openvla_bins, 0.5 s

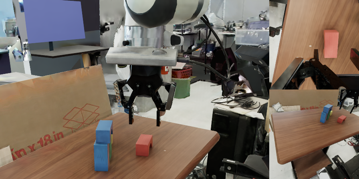R 24 74 694, 1 97 25, -98 -5 21, 60. Camera 315, 0 -97 -24

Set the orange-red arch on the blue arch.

128 161 136 128 129 128 157
